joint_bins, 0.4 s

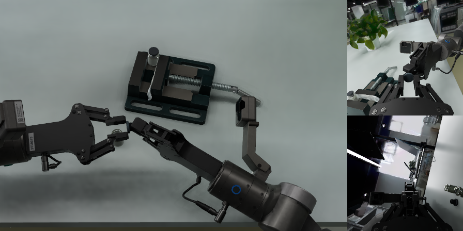R joints 26 26 -48 -75 108 23 29, 500 32 122, 48 86 17, 25 5 -97, 11. L joints -61 39 98 -57 -77 -47 -55, 495 58 122, 16 -99 4, -95 -17 -26, 18. Camera 155 8 735, 51 -4 -86, -1 -100 4

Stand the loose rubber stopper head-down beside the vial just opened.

128 128 128 128 128 128 128 15 129 129 128 128 128 126 127 103
